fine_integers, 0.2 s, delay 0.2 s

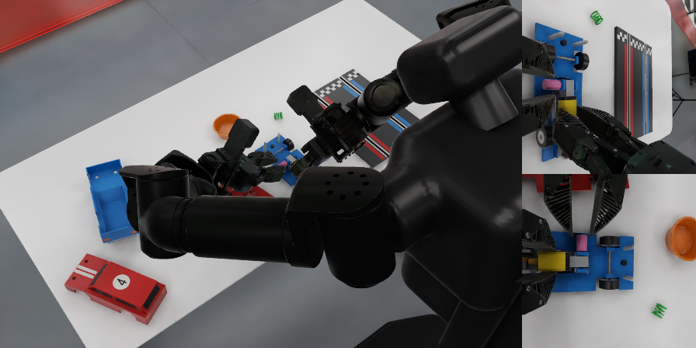R 417 -47 32, 43 3 -90, 9 -100 1, 24. L 453 -1 42, 9 -83 -55, -100 -9 -4, 21. Camera -280 566 1170, 51 -36 -78, -59 -81 -1
41737,-4743,3154,-30501,-1395,-6875,2384,45259,-95,4208,17009,-15880,9517,2135

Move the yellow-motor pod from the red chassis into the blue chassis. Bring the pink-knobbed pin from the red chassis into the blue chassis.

41737,-4743,3154,-30502,-1404,-6870,3884,45900,4126,8189,17592,-16671,8707,3948
